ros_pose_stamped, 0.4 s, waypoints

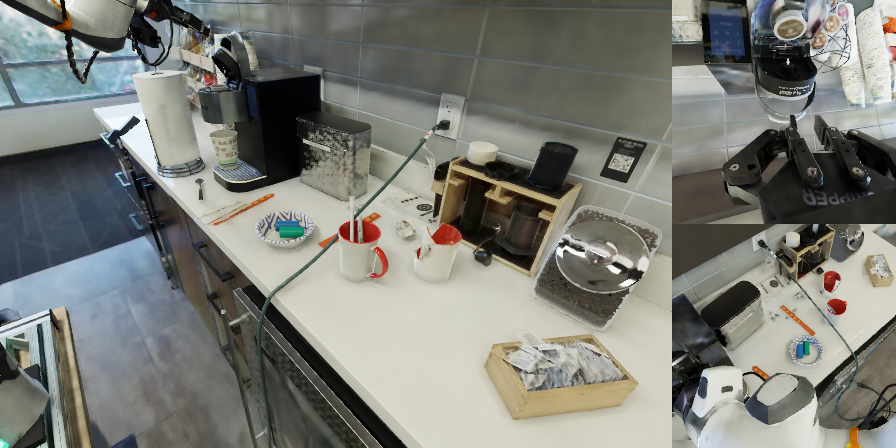R 630 488 454, 86 27 -44, -24 96 12, 29. Camera 242 -586 515, 53 65 -54, 78 -63 1
pose: {position: {x: 0.6299, y: 0.4878, z: 0.4540}, orientation: {x: -0.069, y: 0.847, z: 0.114, w: 0.515}}
gripper: {position: 0.0294}

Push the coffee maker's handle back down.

pose: {position: {x: 0.7113, y: 0.4891, z: 0.4725}, orientation: {x: -0.082, y: 0.846, z: 0.132, w: 0.510}}
gripper: {position: 0.0004}
